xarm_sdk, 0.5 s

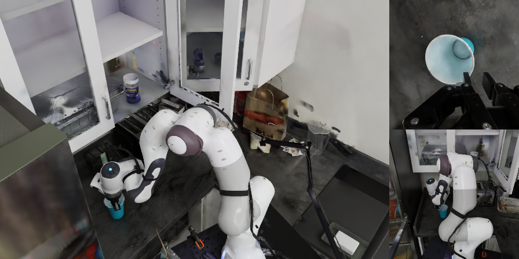R 503 326 167, 31 -3 -95, -94 12 -32, 25. Camera -559 563 1519, 63 -40 -66, -53 -85 0
arm.set_servo_cartesian([502.7, 326.5, 167.2, -161.6, 0.4, -97.1])
arm.set_gripper_position(237)

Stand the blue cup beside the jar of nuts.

arm.set_servo_cartesian([503.6, 319.4, 159.4, -163.0, 0.0, -97.6])
arm.set_gripper_position(232)
